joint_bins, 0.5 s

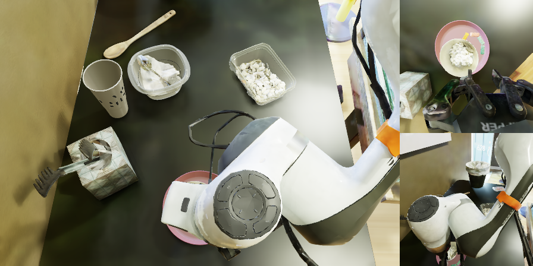R joints 34 38 7 -98 -20 134 18, 532 413 157, 10 -13 -99, -56 81 -16, 45. Camera 537 537 817, 4 -45 -89, -100 -8 0

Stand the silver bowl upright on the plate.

129 128 127 127 129 129 126 126
